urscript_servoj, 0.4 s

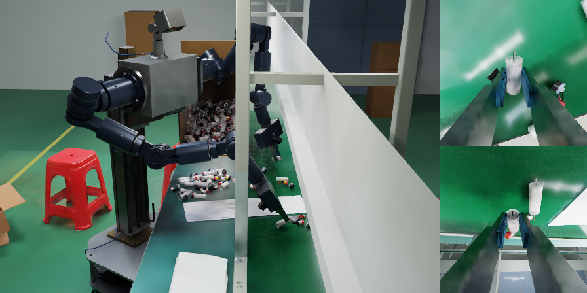R joints 152 -113 65 36 14 -65 -6, 636 -101 60, 45 35 -82, -63 78 -2, 18. L joints -47 105 -117 129 -81 -25 57, 345 398 56, 30 18 -94, -3 -98 -19, 19. Camera 1254 -1414 842, -53 78 -34, 83 56 0
servoj([2.6584, -1.9778, 1.1353, 0.6238, 0.2505, -1.1305, -0.0991]) # right
rq_move(206) # right
servoj([-0.8289, 1.8331, -2.0406, 2.2560, -1.4110, -0.4423, 0.9872]) # left
rq_move(202) # left

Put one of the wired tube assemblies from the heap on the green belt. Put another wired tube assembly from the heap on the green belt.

servoj([2.6614, -1.9829, 1.1902, 0.5474, 0.1525, -1.0519, 0.0094]) # right
rq_move(244) # right
rq_move(240) # left
